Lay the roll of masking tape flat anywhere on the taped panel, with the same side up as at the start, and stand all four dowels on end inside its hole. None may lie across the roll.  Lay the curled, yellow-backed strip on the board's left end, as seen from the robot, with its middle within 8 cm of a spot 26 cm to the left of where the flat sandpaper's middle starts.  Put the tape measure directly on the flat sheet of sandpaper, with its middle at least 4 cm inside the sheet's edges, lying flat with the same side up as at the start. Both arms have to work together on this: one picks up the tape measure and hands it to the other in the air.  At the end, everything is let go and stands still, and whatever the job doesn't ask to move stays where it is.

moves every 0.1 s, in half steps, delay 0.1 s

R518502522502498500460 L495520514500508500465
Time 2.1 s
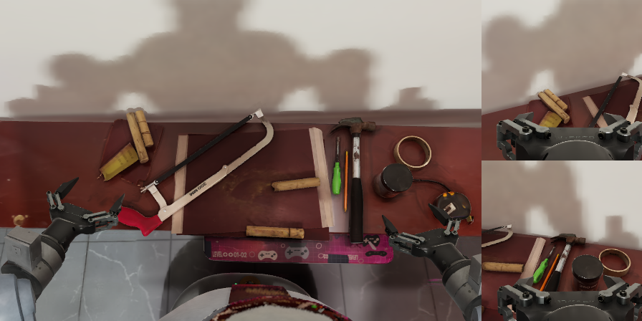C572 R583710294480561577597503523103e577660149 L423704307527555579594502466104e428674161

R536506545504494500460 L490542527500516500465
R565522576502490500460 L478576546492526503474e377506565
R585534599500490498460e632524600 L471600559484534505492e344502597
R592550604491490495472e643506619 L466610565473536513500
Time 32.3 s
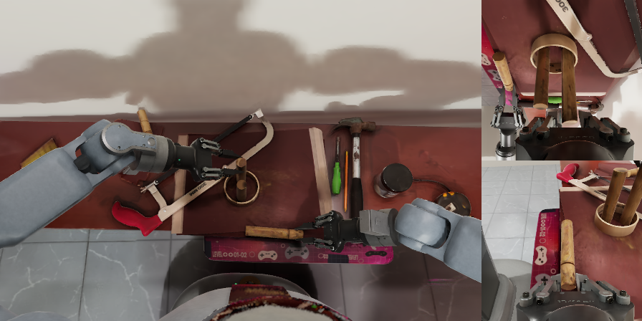C572 R530744285429571504506500600023e636634235 L496716319582557507493499600033e371652253

R509428513524476500490 L436474506480470498507
R496420524546452498490 L435486512459442496500
R485430534556442499490 L446512505451434494500
R477446534558440499490 L463518507451432492500
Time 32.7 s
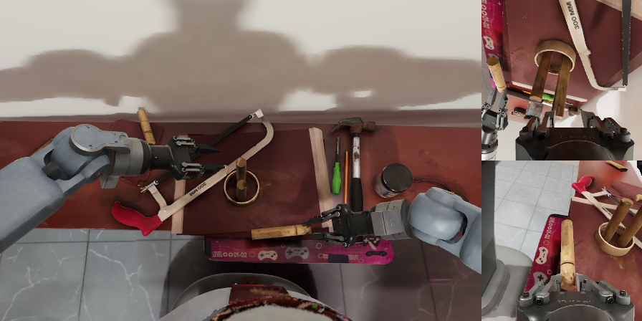C572 R532733287430571503483479596023e638629231 L484712322580557519465518592040e366644244

R475456532558438499490 L468524505451430488500
R473452533560438500490 L467522507453430486500
R477454534560440500490e497514510 L468524507454430480500
R477454530558438501490e495518511 L469520509456430478500
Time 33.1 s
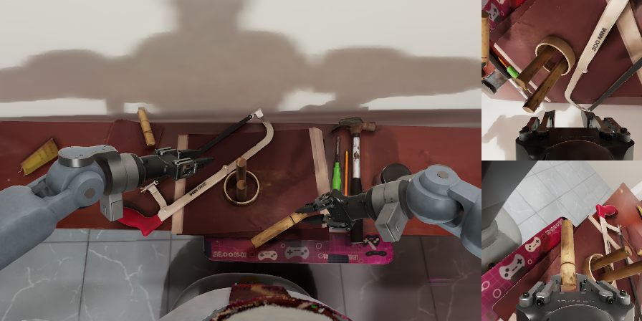C572 R529726293430572503449447568023e637629234 L477716325571560536432547556040e363640238

R474454528556438501490 L467524507458430476500e498504476
R477456532558440501490 L469520511459430474500e500512478
R479456534558440501490 L471522509461428469500
R479456532558440501490 L473518511465428467500
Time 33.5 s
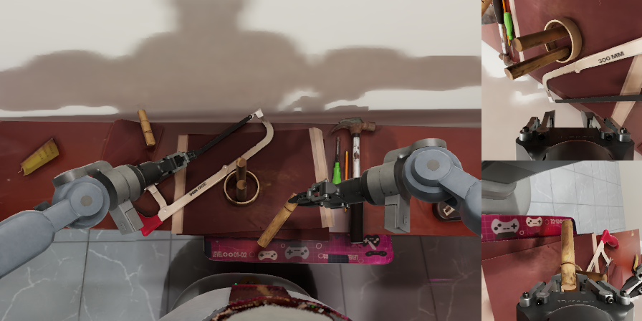C572 R525717299430571501429430503023e636632238 L468721330556562555430571491040e363640233

R479456534558440501490 L472522507467430465500
R481458530558438499490 L471520511469428465500
R481458534558438501490 L471520511472428462500
R481458532556440501490 L475518512474428460500e525570466
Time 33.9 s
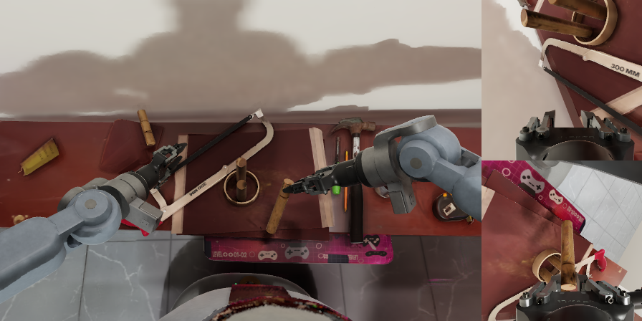C572 R521709305430571499441442444023e635628246 L461725333539564566469577444040e365646230

R481456536556440501490 L471522511478426460500e536588453
R479454534558438503490 L471520513480426458500
R475464532558440503490e486478541 L469522511482426455500
R471474531556440503490e484482544 L465518517488424457500
